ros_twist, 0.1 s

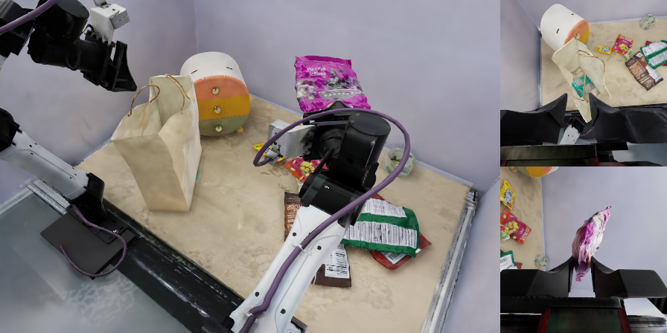R 328 -201 416, 70 71 -10, 12 3 99, 33. L 186 242 405, 83 -3 -56, -6 -100 -3, 44. Camera -184 -364 819, 56 39 -73, 58 -82 0

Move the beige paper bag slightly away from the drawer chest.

right_twist: {linear: {x: 0.000, y: 0.000, z: 0.000}, angular: {x: 0.00, y: 0.00, z: 0.00}}
right_gripper: {position: 0.022}
left_twist: {linear: {x: 0.004, y: 0.013, z: -0.008}, angular: {x: -0.02, y: 0.07, z: -0.02}}
left_gripper: {position: 0.044}
